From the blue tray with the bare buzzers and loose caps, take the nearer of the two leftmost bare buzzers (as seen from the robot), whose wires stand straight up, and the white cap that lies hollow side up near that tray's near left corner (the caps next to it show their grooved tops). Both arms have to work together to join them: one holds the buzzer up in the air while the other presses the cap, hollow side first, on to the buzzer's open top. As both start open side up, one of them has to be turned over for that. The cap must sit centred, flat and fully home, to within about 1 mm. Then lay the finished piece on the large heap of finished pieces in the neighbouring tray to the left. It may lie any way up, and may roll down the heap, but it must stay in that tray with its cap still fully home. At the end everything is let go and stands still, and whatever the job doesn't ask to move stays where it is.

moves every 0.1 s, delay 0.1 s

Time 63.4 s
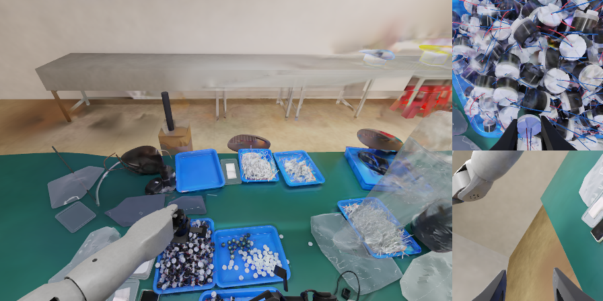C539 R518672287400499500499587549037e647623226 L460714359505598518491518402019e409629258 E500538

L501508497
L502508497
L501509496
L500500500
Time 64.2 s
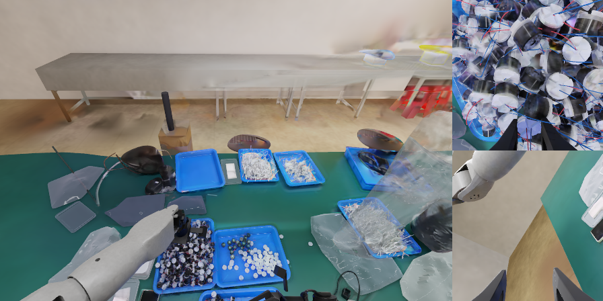C539 R518672287400499500499587549037e647623226 L460716360505598517490518402019e410630258 E500538

L500501499500500500515
L500501498500500500511
L500502495
L500502495
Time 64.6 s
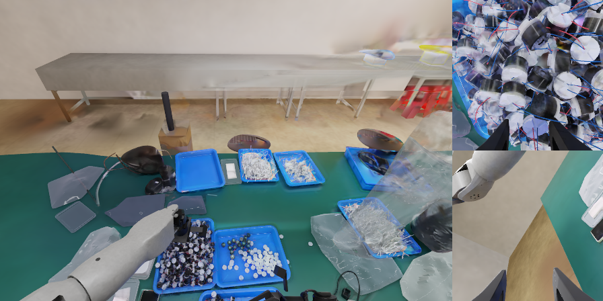C539 R518672287400499500499587549037e647623226 L460715361505598519490519402032e410630258 E500538

L500502496
L500501497
L500496497
L500491498
L501477499
L501464503
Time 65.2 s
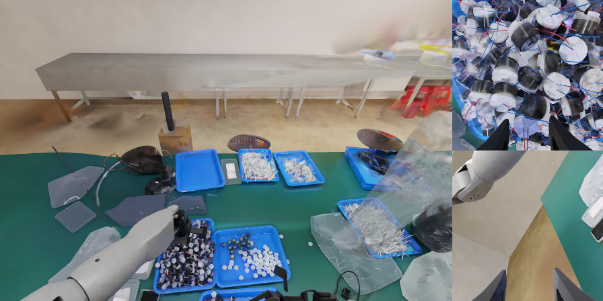C539 R518672287400499500499587549037e647623226 L460715358505599516490517402032e409629258 E500538

L499451508
L497446512503499500500
L498460514504499500500
L499478513504500499500
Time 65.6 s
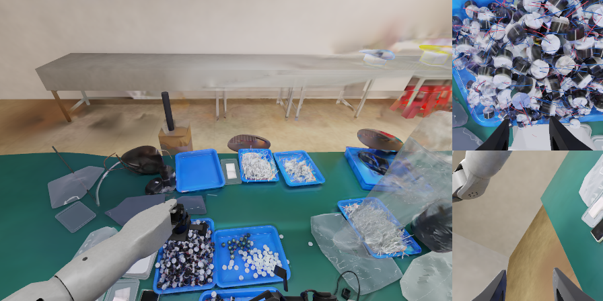C539 R518672287400499500499587549037e647623226 L461702356504599514490515402032e404626257 E500538

L499491508
L500496504
L501495505
L501493506
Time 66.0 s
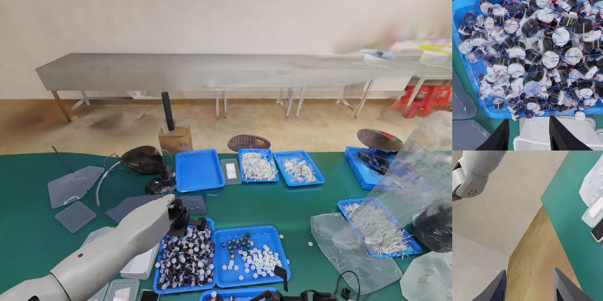C539 R518672287400499500499587549037e647623226 L460699358505599516490516402032e403624258 E500538

L500494506
L500496504
L501498502
L500497502
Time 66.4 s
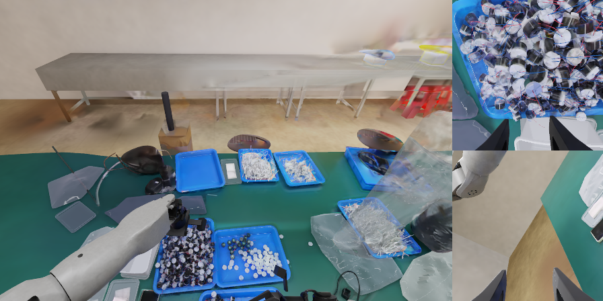C539 R518672287400499500499587549037e647623226 L460699358505598517490517402032e403624258 E500538

L500497502
L500498501
hold
hold
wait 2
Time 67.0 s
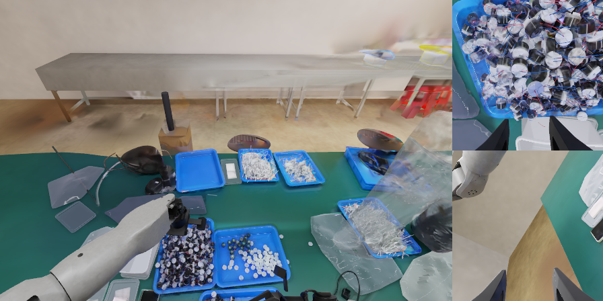C539 R518672287400499500499587549037e647623226 L460699359505598517490517402032e403624258 E500538

hold
hold
hold
hold
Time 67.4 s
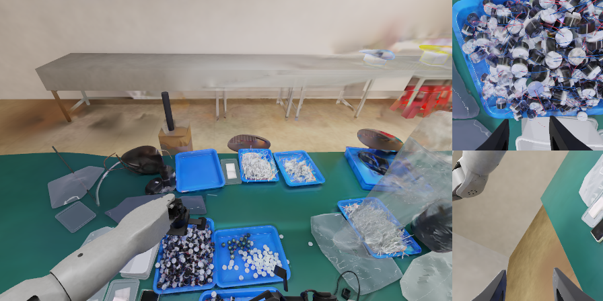C539 R518672287400499500499587549037e647623226 L460699359505598517490517402032e403624258 E500538

hold
hold
hold
hold
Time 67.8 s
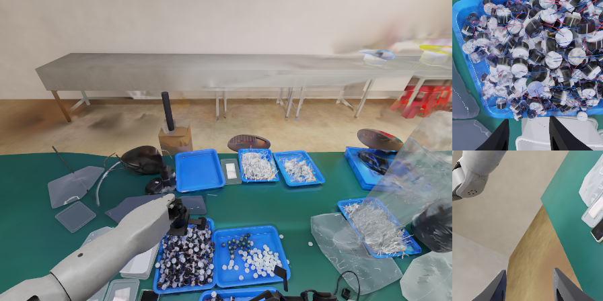C539 R518672287400499500499587549037e647623226 L460699359505598517490517402032e403624258 E500538

done
